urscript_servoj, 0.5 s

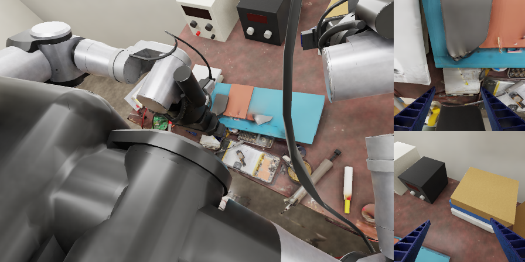R joints 0 -49 -13 -126 -51 60 -86, 448 -322 224, 79 21 -57, 27 -96 2, 103. L joints -68 20 -80 -98 60 83 -2, 226 -28 21, 0 0 -100, -5 -100 0, 78. Camera 16 -334 705, 28 43 -86, 32 -88 -34
servoj([-0.0009, -0.8532, -0.2294, -2.1996, -0.8941, 1.0462, -1.4987]) # right
rq_move(0) # right
servoj([-1.1902, 0.3485, -1.4027, -1.7091, 1.0531, 1.4521, -0.0429]) # left
rq_move(63) # left

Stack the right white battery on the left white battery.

servoj([-1.1949, 0.3118, -1.4028, -1.6712, 1.0524, 1.4517, -0.0415]) # left
rq_move(61) # left
